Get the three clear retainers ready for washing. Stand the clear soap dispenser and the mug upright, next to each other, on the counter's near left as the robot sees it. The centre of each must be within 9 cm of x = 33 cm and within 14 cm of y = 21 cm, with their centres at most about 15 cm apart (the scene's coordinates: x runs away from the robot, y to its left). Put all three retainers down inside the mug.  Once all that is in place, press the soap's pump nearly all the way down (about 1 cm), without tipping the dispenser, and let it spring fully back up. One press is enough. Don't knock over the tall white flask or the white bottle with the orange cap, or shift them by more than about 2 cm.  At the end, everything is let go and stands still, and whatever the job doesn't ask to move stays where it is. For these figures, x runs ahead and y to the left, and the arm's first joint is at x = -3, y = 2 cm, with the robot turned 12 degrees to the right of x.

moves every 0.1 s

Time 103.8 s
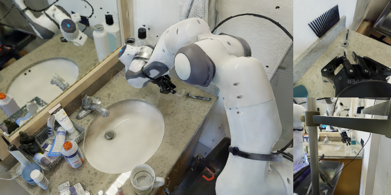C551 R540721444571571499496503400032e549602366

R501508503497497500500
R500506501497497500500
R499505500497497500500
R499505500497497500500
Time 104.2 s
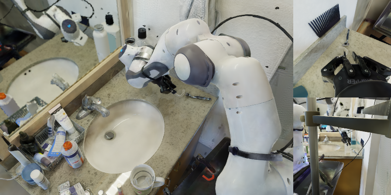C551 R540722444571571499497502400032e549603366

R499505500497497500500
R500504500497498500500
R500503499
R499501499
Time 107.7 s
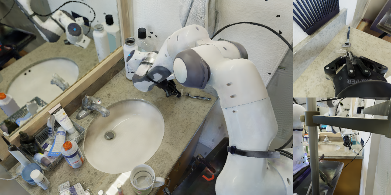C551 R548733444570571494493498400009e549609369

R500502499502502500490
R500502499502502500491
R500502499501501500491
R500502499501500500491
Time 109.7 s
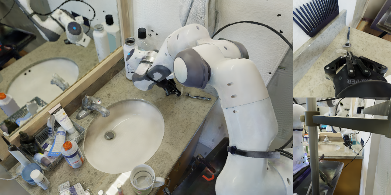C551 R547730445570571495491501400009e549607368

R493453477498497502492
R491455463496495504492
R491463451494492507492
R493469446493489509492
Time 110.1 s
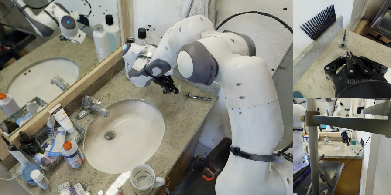C551 R542721439568573495494499400009e551598364

R495474444493487511492
R497476443493487511492
R497477442493487512492
R497477442494486512492
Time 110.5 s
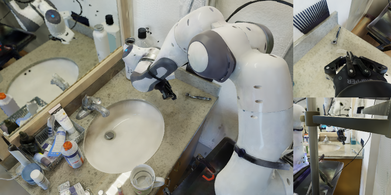C551 R538717426560580497504494400009e555585356

R496477443494486512492
R496476443494486511492
R496476443494486511492
R496476444495486511492
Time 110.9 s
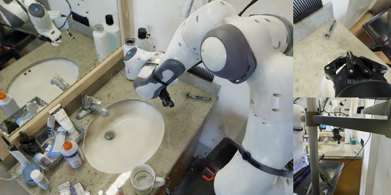C551 R534714412551586499516489402009e559575347

R497477445495486511492
R498477446495486511492
R498477447495486511492
R498477448496486510492
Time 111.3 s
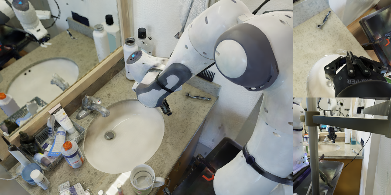C551 R529710398540591498527486405009e562567335

R498477448496485510492
R498478449497485510492
R498478449497485510492
R499478450498486510492
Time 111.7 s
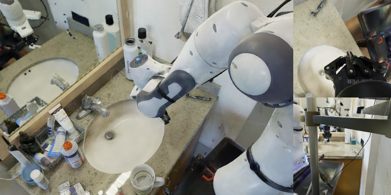C551 R525706383530595496538484409009e564561323

R499479451498486510492
R499479452498485510492
R498479452499485510492
R497480452499485511492
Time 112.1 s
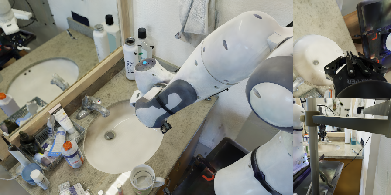C551 R521703369520598493549484414009e566558308

R497480452499485511492
R498481453500485511492
R498481455500485511492
R498482455500485511492
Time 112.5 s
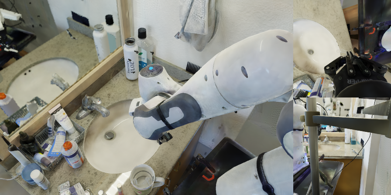C551 R517699355511599490559486421009e570557294

R496484456500485511492
R495485455499485512492
R492487455500488509492
R491489456500491507492
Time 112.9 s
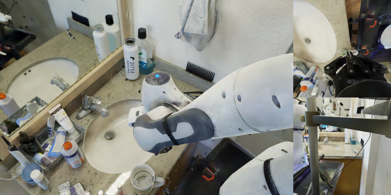C551 R512696343502599489568490427009e578558285

R495491468501493504492
R496494472501495502492
R496496475501496501492
R495497475501497500492
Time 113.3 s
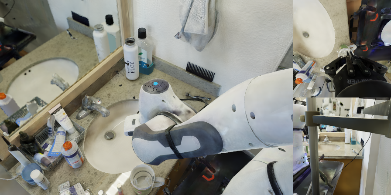C551 R509695335499599488570492429009e582558281

R496497478
R497497481
R498497484
R499497486
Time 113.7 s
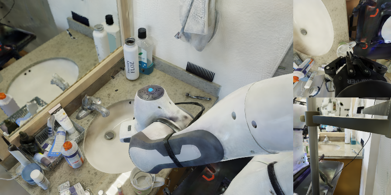C551 R506695330500599488571492430009e582558281

R499497487
R499496488e508505484
R498496488e508505484
R498496489
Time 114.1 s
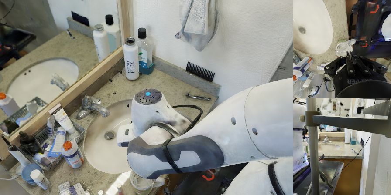C551 R505695327500599488571491430009e582559280

R501496494
R502496497
R503496498
R503496499
R503496499
R503496499
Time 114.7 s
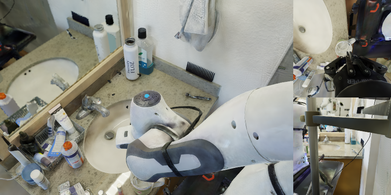C551 R504695326500599488571492430009e582559279

R503496499
R504497499
R505499500
R504500500
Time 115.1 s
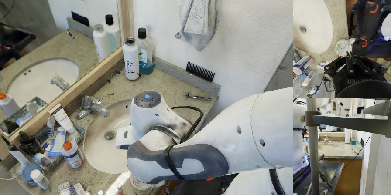C551 R505694325500599489572493431009e584559277

R503501501
hold
hold
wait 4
R498514499496499499492
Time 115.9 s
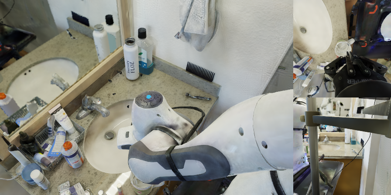C551 R505694326500599490571493430009e583559277

R497527499493499497492
R497537499493499497492
R494541501494499498492
R491532501496499499492
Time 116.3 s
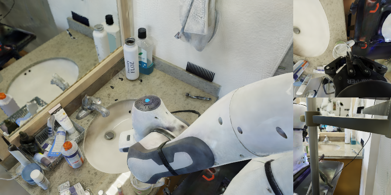C551 R507702325503599485571487430009e577558284

R490529500497499500492
R490525501
R491523502
R492520502
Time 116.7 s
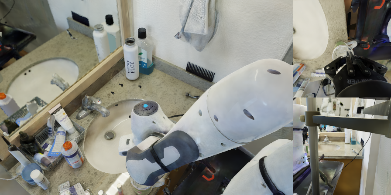C551 R507709325503599483570486430009e570557292

R492518502
R493516502
R493515503
R494514503
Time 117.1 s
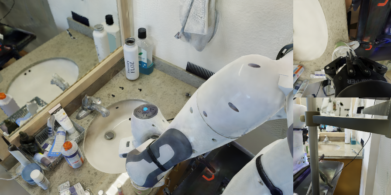C551 R506712324503598483570486430009e566557296

R494514503
R494514503
R495511503
R495509503
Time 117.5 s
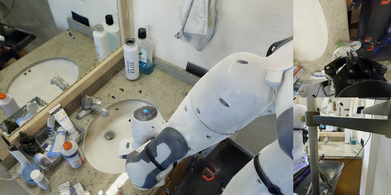C551 R506714324503598483570486430009e564558299

R496507503500497500514
R496505503501497500507
R496505504501498500507
R496504504
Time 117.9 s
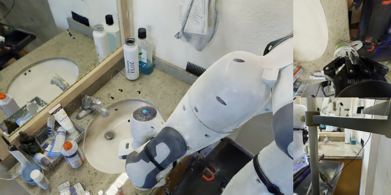C551 R506715325503598483571486431015e563558300

R497504503
R497503501
R498502500
hold
